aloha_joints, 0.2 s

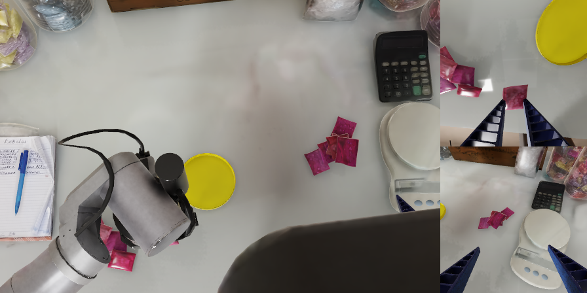R joints 50 -54 1 -132 -17 10 -69, 240 -318 155, 78 21 -58, 26 -97 0, 103. L joints -23 31 -40 -117 34 104 26, 230 129 72, 0 0 -100, 12 -99 0, 29. Camera 132 44 919, 28 -4 -96, -13 -99 0
[-0.393, 0.542, -0.706, -2.040, 0.588, 1.812, 0.461, 0.28, 0.866, -0.949, 0.025, -2.309, -0.305, 0.177, -1.201, 1.00]

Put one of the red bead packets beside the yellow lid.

[-0.503, 0.368, -0.851, -1.908, 0.521, 1.823, 0.313, 0.00, 0.866, -0.949, 0.025, -2.309, -0.305, 0.177, -1.201, 1.00]
